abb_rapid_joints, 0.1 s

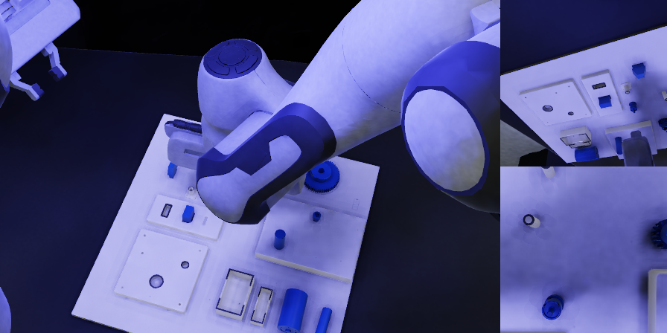R joints 14 21 22 -135 -18 154 110, 400 60 82, 0 0 -100, -24 -97 0, 31. L joints 13 14 7 -116 -26 90 19, 454 323 241, -40 -59 -71, 83 -56 0, 28. Camera -126 13 958, 54 3 -84, 5 -100 0
T_ROB_R: MoveAbsJ [14.2,21.2,21.5,-135.2,-18.1,153.9,109.5], vmax, fine, tool0;
T_ROB_R: g_MoveTo 30.9;
T_ROB_L: MoveAbsJ [13.1,13.6,7.2,-115.8,-25.6,89.7,18.7], vmax, fine, tool0;
T_ROB_L: g_MoveTo 28.2;

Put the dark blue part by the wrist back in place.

T_ROB_R: MoveAbsJ [18.8,20.5,23.5,-133.0,-17.0,150.7,114.8], vmax, fine, tool0;
T_ROB_R: g_MoveTo 31.0;
T_ROB_L: g_MoveTo 30.0;
